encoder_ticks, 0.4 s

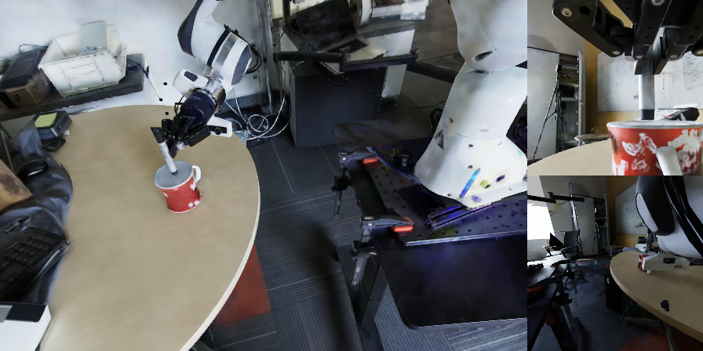R joints -50 48 20 -104 68 105 -146, 619 -92 153, 43 89 -17, 90 -44 -2, 15. Camera 402 467 572, 2 -72 -69, -99 8 -11
1481,2592,2272,865,2823,3246,388,15

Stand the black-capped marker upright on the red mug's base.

1483,2603,2273,880,2824,3248,382,0
